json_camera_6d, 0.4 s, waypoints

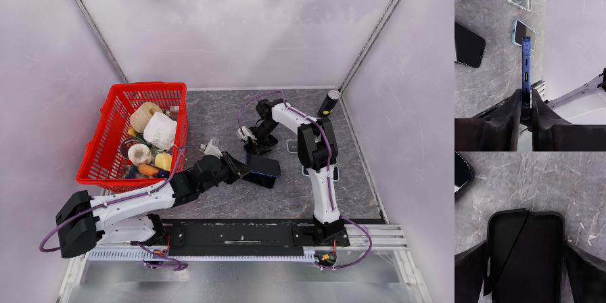R 121 -14 959, -50 64 58, -44 -77 46, 79. L 71 57 719, 71 -35 61, 43 -47 -77, 8. Camera 851, -3 -49 -87
{"right": {"position": [0.121, -0.014, 0.959], "rotation": [-0.744, 0.025, -0.667, -0.441, -0.769, 0.463], "gripper": 0.079}, "left": {"position": [0.071, 0.057, 0.719], "rotation": [-0.560, -0.808, 0.186, 0.427, -0.473, -0.771], "gripper": 0.008}}

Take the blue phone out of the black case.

{"right": {"position": [0.120, -0.015, 0.959], "rotation": [-0.746, 0.016, -0.666, -0.432, -0.773, 0.465], "gripper": 0.084}, "left": {"position": [0.071, 0.057, 0.719], "rotation": [-0.557, -0.809, 0.188, 0.429, -0.474, -0.769], "gripper": 0.000}}
